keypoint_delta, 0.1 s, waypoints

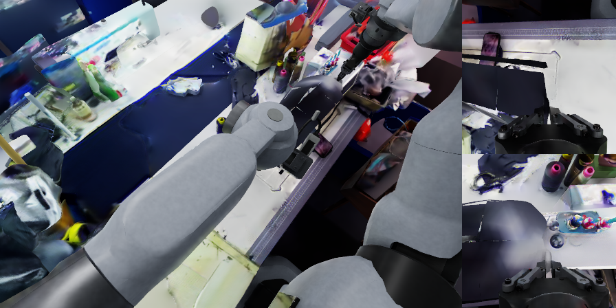R 386 583 623, -5 98 20, 68 -11 72, 9. L 85 555 293, 12 92 36, -57 36 -74, 10. Camera 852, 0 88 48, 100 0 0

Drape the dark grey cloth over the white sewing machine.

R500502499505499505492501492 L498498502509497507498503493
